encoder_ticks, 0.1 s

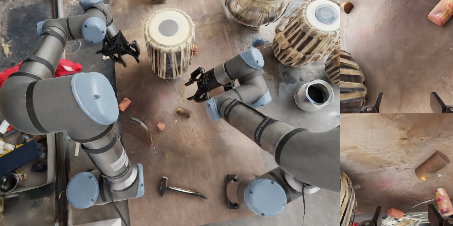R joints -63 -103 -131 -23 129 112, 406 -57 109, -12 65 -75, -99 -17 1, 64. L joints -78 -116 -93 -84 74 -172, 551 205 77, -32 -35 -88, -17 94 -31, 65. Camera 74 0 989, 26 2 -97, 3 -100 -1
1331,882,561,1788,3521,3324,64,1159,724,989,1093,2885,89,65

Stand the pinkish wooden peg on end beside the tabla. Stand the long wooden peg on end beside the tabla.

1482,964,470,1855,3504,3407,64,1124,910,748,1310,2989,286,66
